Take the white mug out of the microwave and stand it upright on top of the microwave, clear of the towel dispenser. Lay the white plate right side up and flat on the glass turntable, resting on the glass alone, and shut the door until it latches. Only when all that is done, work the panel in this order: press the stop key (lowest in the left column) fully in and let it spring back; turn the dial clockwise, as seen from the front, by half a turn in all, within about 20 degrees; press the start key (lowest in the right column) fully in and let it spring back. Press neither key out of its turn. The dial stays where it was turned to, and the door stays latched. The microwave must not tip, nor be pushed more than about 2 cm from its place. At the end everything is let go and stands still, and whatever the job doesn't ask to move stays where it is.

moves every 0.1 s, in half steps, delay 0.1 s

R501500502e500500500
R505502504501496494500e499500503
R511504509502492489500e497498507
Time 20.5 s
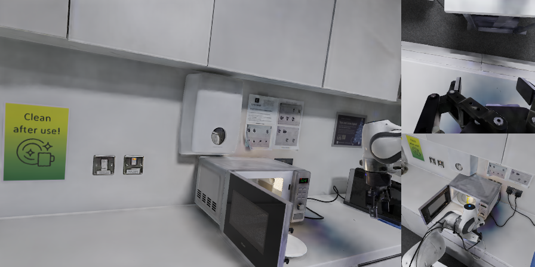C506 R674587480520598498418515445088e702495372

R518506516505486482500e495496511
R527506525505480475500e491496516
R530506533507476468500e490494521
R533506541510470464500e488494525
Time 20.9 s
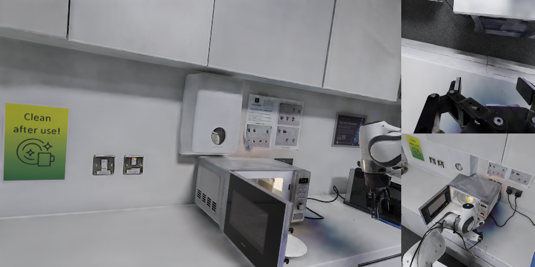C506 R677588482529596502424524440088e701495374

R531502549509464460500e487492528
R528500556511460456500e484492530
R524496564511454452500e481492532
R516492569511448449500e480492535
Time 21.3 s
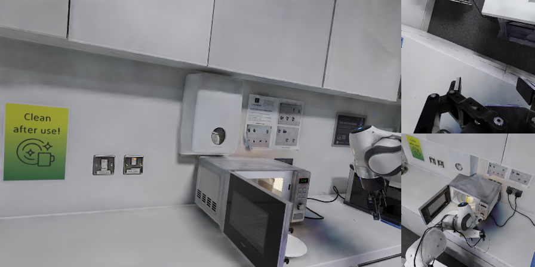C506 R682588490548587514443543430088e699494378

R505488574510444447500e479492536
R492486581511440444500e477494537
R477482583511436444500e475494538
R460482583511432442500e474496540
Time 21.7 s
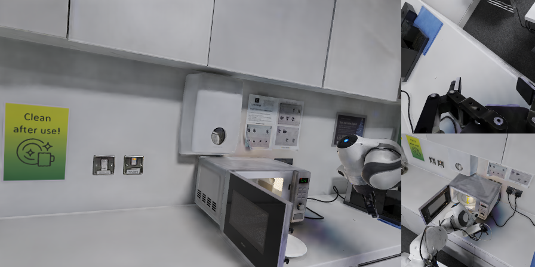C506 R681585502563569536480559422088e696493383

R441482581511430442500e473496538
R423482579509428443500e471498539
R402486574509426443500e471498539
R388490566509424443500e468500539
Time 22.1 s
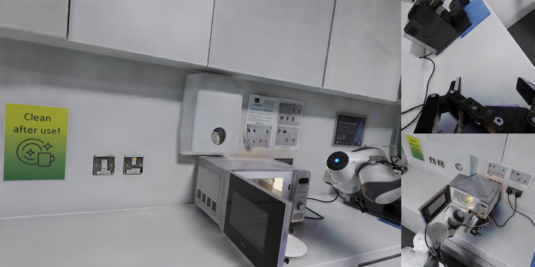C506 R671582515562546563526564428088e692492389

R371496556508422444500e468500539
R359504542508422444500e469502536
R349512527506422445500e468504534
R342520513507424447500e468504534
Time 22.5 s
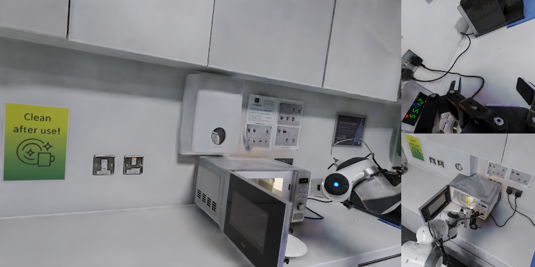C506 R650581523541527587569554451088e687493395

R340528500507424449500e468506531
R340534485506426452500e468506531
R347540474507428454500e470506527
R355544461507432457500e471506525
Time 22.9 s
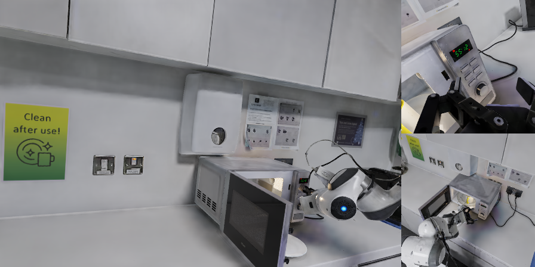C506 R624585522509517598593535486088e682493400

R363548451506436459500e472508524
R372550444506440462500e475508520
R385550441505444465500e476506519
R401548439505448468500e480506516
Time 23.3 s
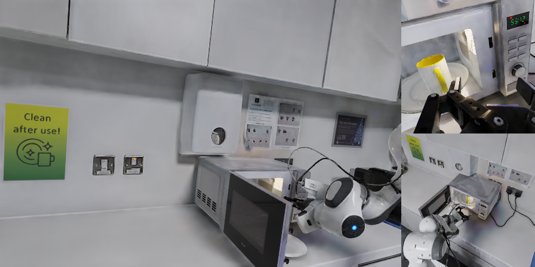C506 R603593514480515597597517518088e677495404

R415544442505454472500e482506512
R430538446503460476500e485504510
R446534452504468481500e488504508
R460526462503474483500e493502504
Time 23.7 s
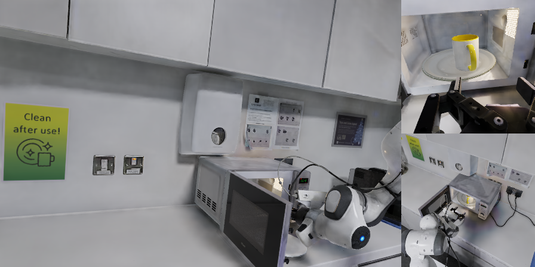C506 R591599506461517591592505538088e674495406

R475516474502482489500e497502502
R489510483502488492500e500500500
R496504491501494494500
R500500493
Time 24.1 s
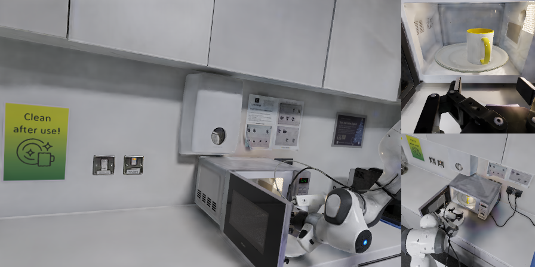C506 R588601504456517588590501544088e673496407

R501500494
R502500496
R502500496
R502500496
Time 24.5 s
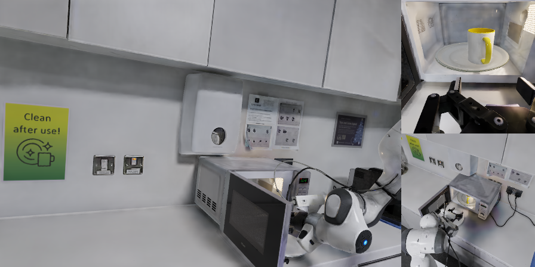C506 R587601503456518588589500545088e673496407

R503498498
R504498499
R504498499
R504496499
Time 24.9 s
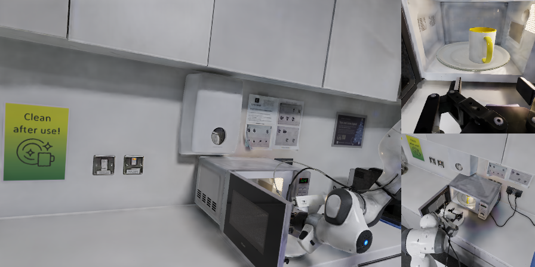C506 R587602503455518588589500545088e673496407

R503496498
R502496499
R502496499
R502496499
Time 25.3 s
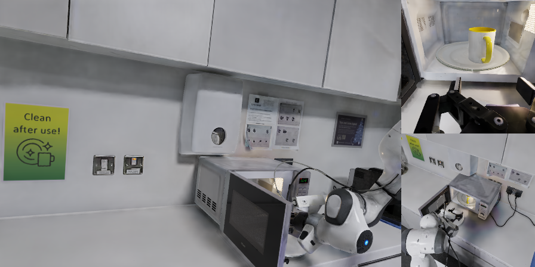C506 R588602503455518588589500545088e673496407

hold
hold
hold
hold
